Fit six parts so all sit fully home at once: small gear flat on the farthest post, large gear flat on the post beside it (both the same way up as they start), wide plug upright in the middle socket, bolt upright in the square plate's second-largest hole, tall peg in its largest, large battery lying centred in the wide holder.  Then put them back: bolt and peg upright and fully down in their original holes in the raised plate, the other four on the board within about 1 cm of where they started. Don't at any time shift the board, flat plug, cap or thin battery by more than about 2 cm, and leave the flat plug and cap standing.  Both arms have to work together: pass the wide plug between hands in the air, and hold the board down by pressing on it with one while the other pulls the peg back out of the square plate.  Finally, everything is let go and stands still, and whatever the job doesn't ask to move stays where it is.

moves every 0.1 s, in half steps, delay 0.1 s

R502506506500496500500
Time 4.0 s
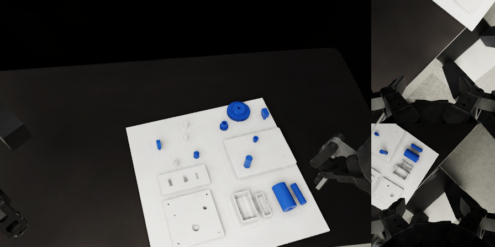C556 R559615293499600500577501436085 L439616291501600498576498435085

R504524526500486500500
R509552553500470500500
R511584575500454500500
R510612587498440500500
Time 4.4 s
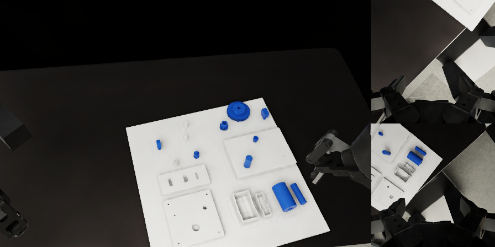C556 R560620300500600501584501445085 L439616291501600498576498435085

R504634590498432500500
R496650586498428500500
R491656574498428500500
R486654559498430500500
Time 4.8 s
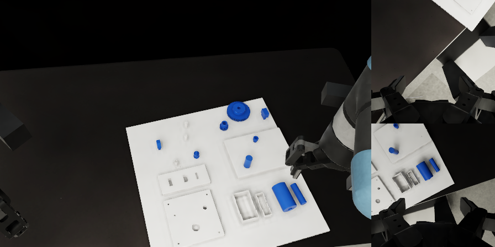C556 R561643316500600501599500483085 L439616291501600498576498435085

R483644543498434500500
R480626529498442500500
R483600515498456500500
R488566505498472500500
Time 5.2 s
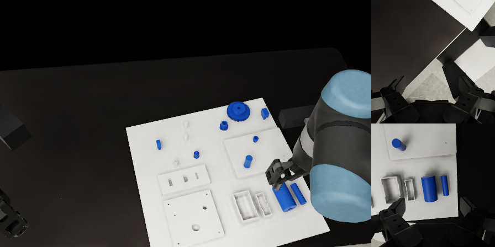C556 R558666325500600501597500523085 L439616291501600498576498435085

R494532498498488500500
R496512494
R496506494
R498506494
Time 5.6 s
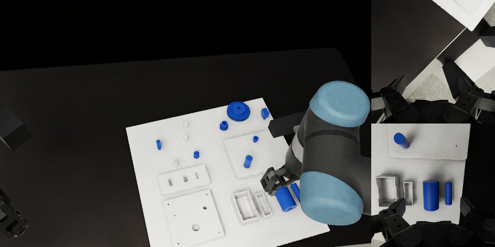C556 R557672326500600501595500531085 L439616291501600498576498435085

R498506494
R498504494
R498504496
hold
hold
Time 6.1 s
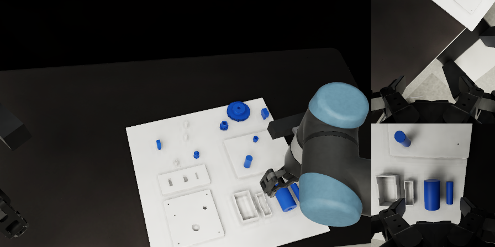C556 R557673325500600500595500531085 L439616291501600498576498435085

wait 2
R500506498500500500470
R500512498500500500470
R500516498500500500470
R500516498498500500485
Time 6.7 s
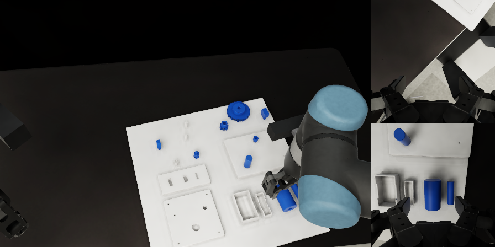C556 R557674325500600500595500531063 L439616291501600498576498435085

R500514498498500500490
R500514500500500500491
R500512502500500500491
R500510500
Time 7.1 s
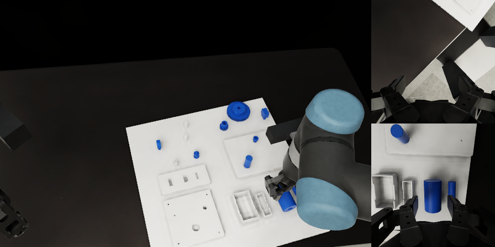C556 R557676324500600499595500531047 L439616291501600498576498435085

R500510500
R500506500
R500508502
R500506500
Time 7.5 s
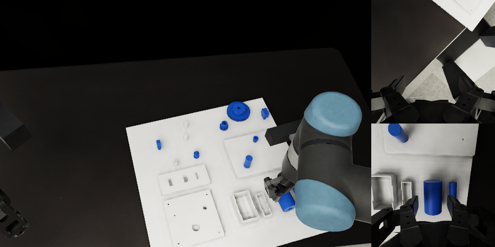C556 R557678324500600499595500531046 L439616291501600498576498435085

R500506500
R500506500
R500506500
R500508500
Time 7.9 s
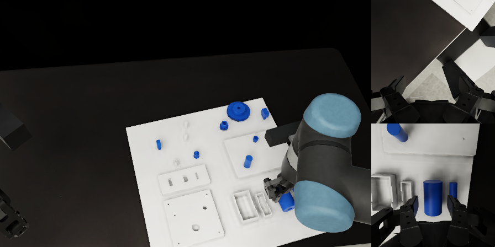C556 R557679324500600499595500531046 L439616291501600498576498435085

R500506500
R500506502
R500506500
R500506500
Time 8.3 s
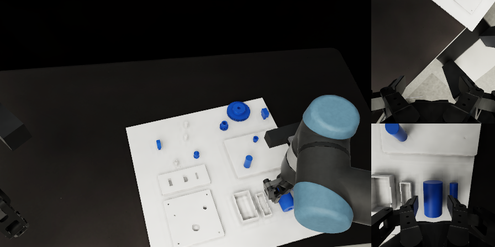C556 R557680324500600499595500531046 L439616291501600498576498435085

R500506500
R502506502
R502504502
R500502500
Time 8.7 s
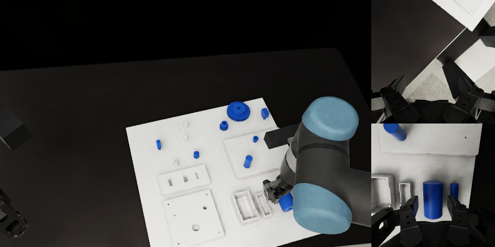C556 R557681324500600499595500531046 L439616291501600498576498435085

hold
hold
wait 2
R500500502502500500460
R500500502502500500460
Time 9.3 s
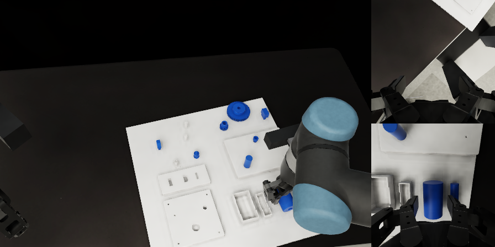C556 R557681324500600499595500531046 L439616291501600498576498435085

R500500500500500500460
R500500500500500500468
R500500500500500500469
R500500500500500500469
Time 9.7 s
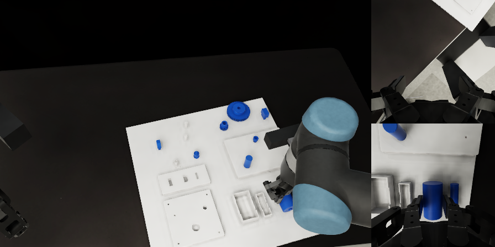C556 R557681324500600500595500531031 L439616291501600498576498435085

hold
hold
hold
hold
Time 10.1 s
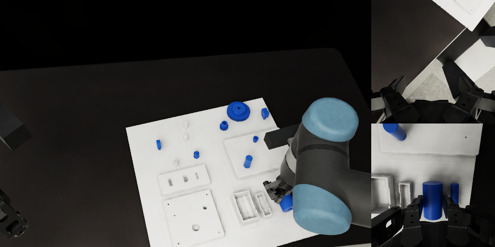C556 R557681324500600499595500531031 L439616291501600498576498435085

R500492502
R500482502
R502476502
R502474502
R502474502
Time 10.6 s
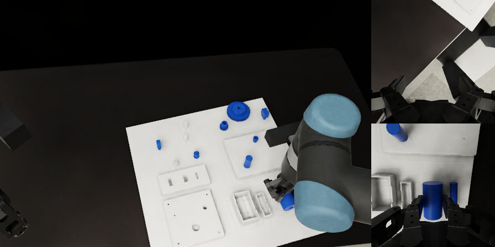C556 R557679324500600499595500531031 L439616291501600498576498435085

R500472504
R500482504
R502490504
R502496502
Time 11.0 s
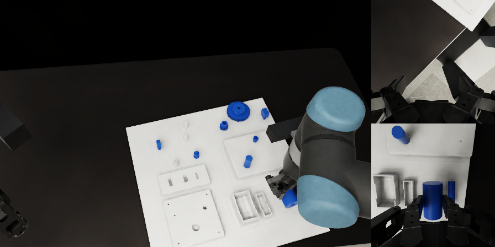C556 R557675324500600499595500531031 L439616291501600498576498435085

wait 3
R472496496
R409494480500504500490
R354494462500508500490
R362496459500508500490
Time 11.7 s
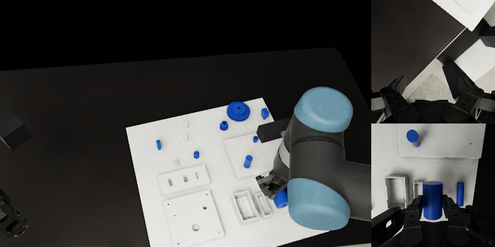C556 R548674323500600499595500530031 L439616291501600498576498435085

R426498473
R479500489
R500502496
R498502496
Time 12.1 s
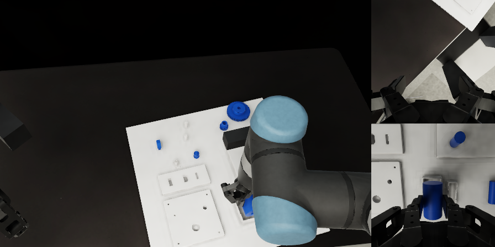C556 R535673319500600500596500527031 L439616291501600498576498435085

R498502496
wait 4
R500506502
R500512504502500500490
R500518504
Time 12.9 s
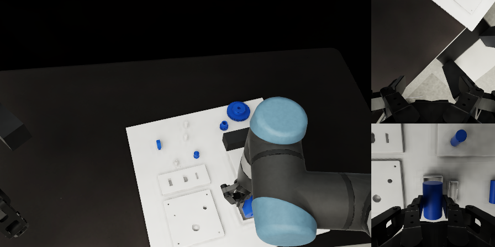C556 R535674319500600499596500527031 L439616291501600498576498435085

R500518502
R500516502
R500516502
R500516502
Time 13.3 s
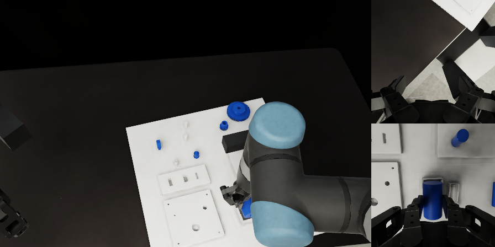C556 R535677319500600500596500527031 L439616291501600498576498435085

R500518502
R500514502
R500512500
R500510500
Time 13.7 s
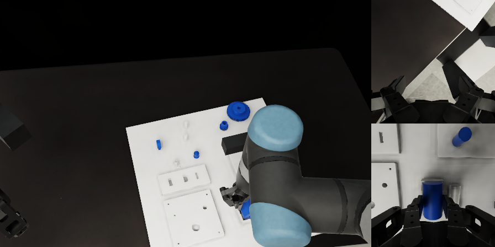C556 R535679319500600500596500527031 L439616291501600498576498435085

R500510500
R500508500
R500504500
R500502500500500502515
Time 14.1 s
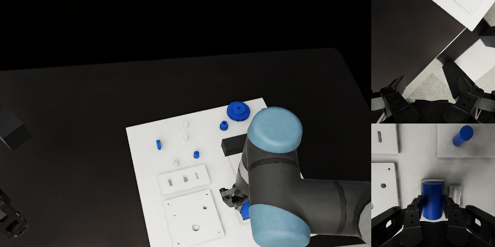C556 R535680319500600500596500527031 L439616291501600498576498435085

R500502500500500502515
R500502500500500500515
R500502500500500500511
hold
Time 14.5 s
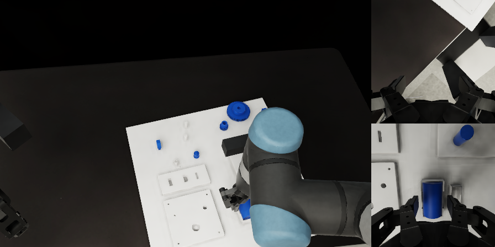C556 R535680319500600500596500527046 L439616291501600498576498435085

hold
hold
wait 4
R500488500
R500476500
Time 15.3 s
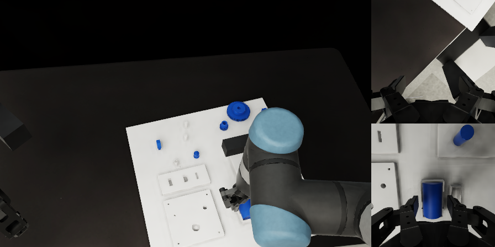C556 R535680319499600500596500527046 L439616291501600498576498435085

R500464502
R500464502
R500462502
R500462502
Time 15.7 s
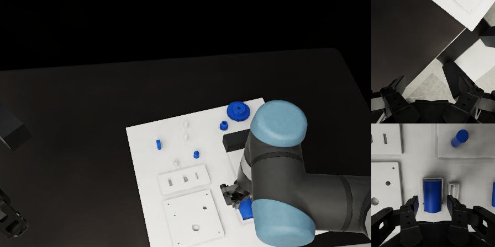C556 R535675319499600500596501527046 L439616291501600498576498435085

R500460504
R500472504
R500472502
R500472502
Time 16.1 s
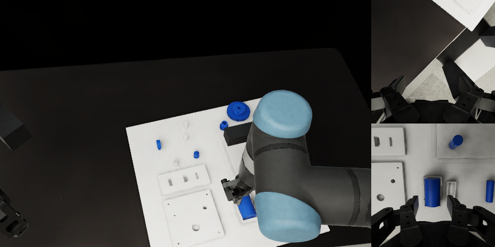C556 R535670319499600500596501527046 L439616291501600498576498435085

R500462502
R500462502
R500460502
R500468502
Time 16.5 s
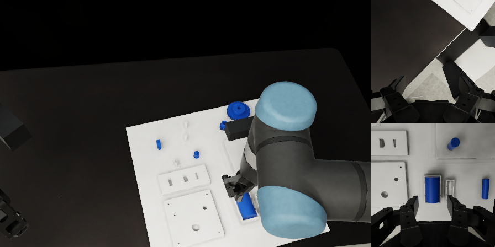C556 R535665319499600500596501527046 L439616291501600498576498435085

R500480504
R500492502
R500494502
R500496502
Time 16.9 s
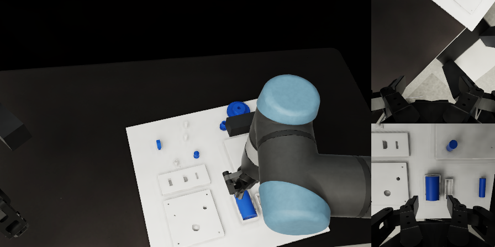C556 R535662319499600500596501527046 L439616291501600498576498435085

R500496502
R500496502
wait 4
R500500506
R501506522506502502500
R503512544512502505500
R505520569518504507500
R510526587521504509500
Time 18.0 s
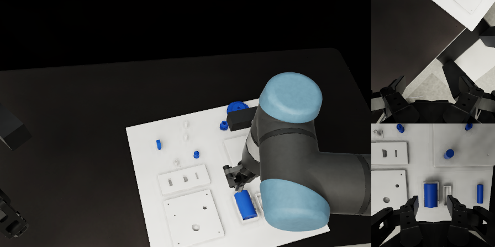C556 R535663325498600505596501526046 L439616291501600498576498435085

R515530603527504512500
R520532614531504514500
R526532618535504514500
R530532618537504513500
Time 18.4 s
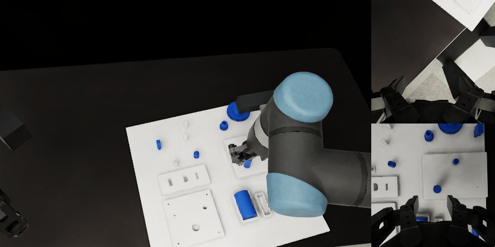C556 R538667343491597522597504524046 L439616291501600498576498435085

R534528615537502511500
R539528607537500511500
R542524597537500511500
R542522585538500509500
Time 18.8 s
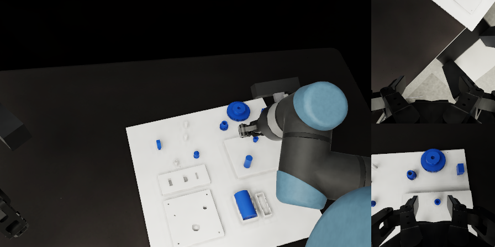C556 R544671363485588545597505524046 L439616291501600498576498435085

R539520573536498504500
R538518559532498502500
R533516544528498502500
R528512534522498501500
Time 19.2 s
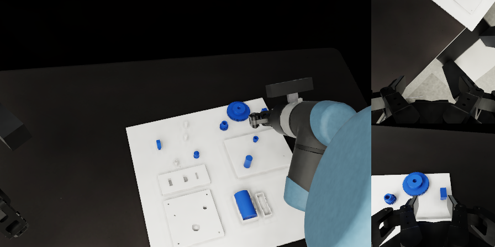C556 R551674376482576563597502526046 L439616291501600498576498435085

R520510523518498501500
R513508513510498501500
R506506504
R502506500
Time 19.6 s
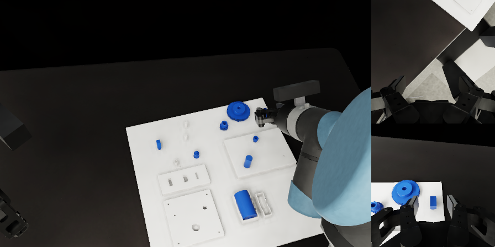C556 R554675380480569570596500527046 L439616291501600498576498435085

R502504498
R502506498
hold
hold
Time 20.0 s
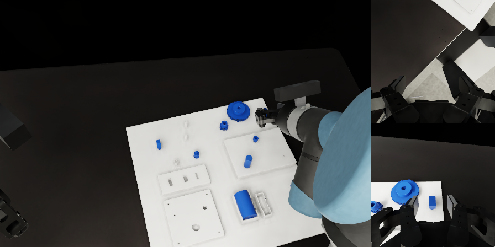C556 R554675380480569570596500527046 L439616291501600498576498435085

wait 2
L502500502
L504502506500494500500
L509504513500488500500
L517506519500482498500
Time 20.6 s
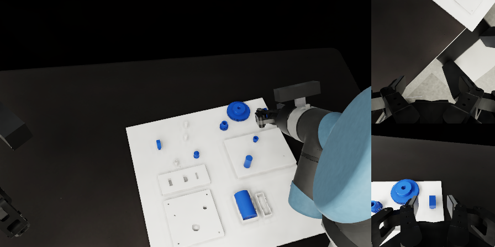C556 R554676380480569570596500527046 L439617291500600497578498437085

L522506526500478498500
L528508532500472498500
L534510538500466498500
L539514543500462496500
